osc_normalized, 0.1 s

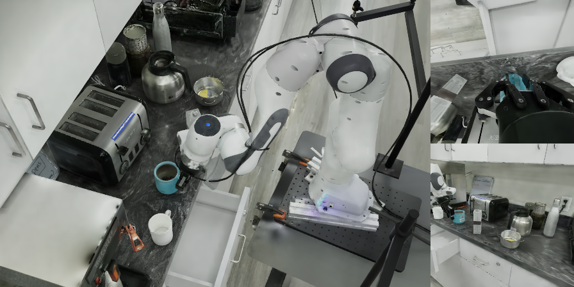R 439 247 59, 26 1 -97, -3 100 0, 43. Camera -20 952 1315, 27 -56 -78, -90 -44 0

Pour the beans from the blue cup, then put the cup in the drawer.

[0.000, 0.000, 0.000, -0.004, 0.006, 0.001, 0.95]
